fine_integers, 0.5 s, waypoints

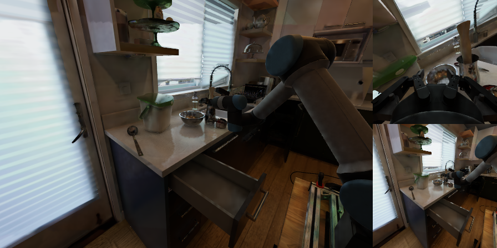R 799 -222 197, 94 -25 -23, -32 -87 -38, 64. Camera 238 585 432, 62 -69 -37, -74 -67 2
79929,-22249,19727,-22701,7767,-18965,6376

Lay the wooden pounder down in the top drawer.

79249,-36977,23139,-23042,4178,-22130,6393
